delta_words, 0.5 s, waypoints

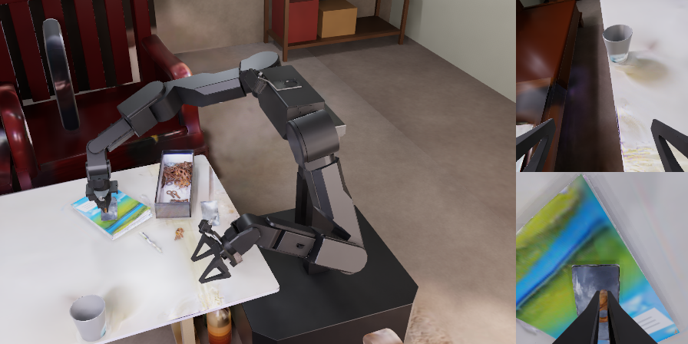R -517 1161 1474, -1 100 -3, -98 -2 -21, 7. L -154 1031 1058, -78 53 -33, -30 15 94, 99. Base. Camera 1214, 0 56 83, 100 0 0

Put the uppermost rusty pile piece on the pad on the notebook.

R left 1 down 5 close 6 L right 0 tipaway 0 B500500500
